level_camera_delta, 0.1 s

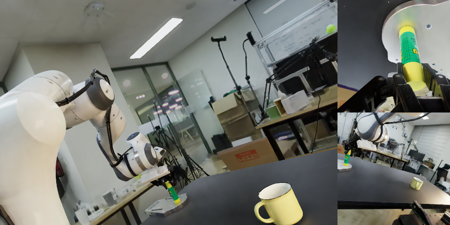R -124 261 1197, 10 87 48, -98 1 19, 30. Camera 378, 3 -6 100, 90 43 0

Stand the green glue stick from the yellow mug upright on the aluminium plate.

R499499499500500501540
